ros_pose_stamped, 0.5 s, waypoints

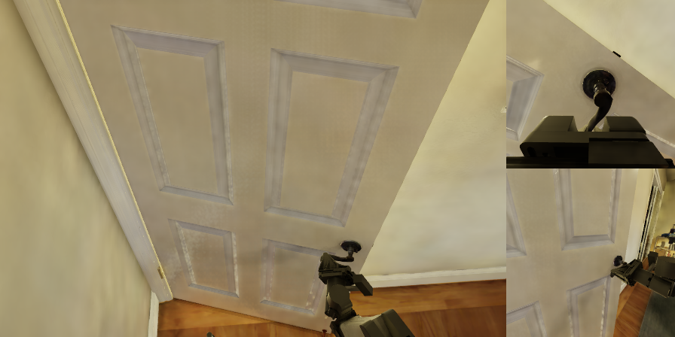R 540 126 93, 96 -28 -2, -16 -50 -85, 10. Camera -62 424 1370, 61 -6 -79, -10 -100 0
pose: {position: {x: 0.5398, y: 0.1259, z: 0.0925}, orientation: {x: -0.568, y: 0.432, z: -0.655, w: 0.249}}
gripper: {position: 0.0105}

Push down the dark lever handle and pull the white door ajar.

pose: {position: {x: 0.4530, y: 0.1650, z: 0.1190}, orientation: {x: -0.453, y: 0.551, z: -0.638, w: 0.291}}
gripper: {position: 0.0000}
